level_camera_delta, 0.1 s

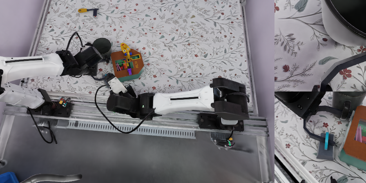R -93 746 248, -50 61 61, 79 3 62, 29. L -222 806 384, 3 89 45, 99 3 -12, 8. Camera 854, 0 95 31, 100 -1 0

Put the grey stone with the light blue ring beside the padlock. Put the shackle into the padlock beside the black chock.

R500500500500500500501 L507500502500500499492
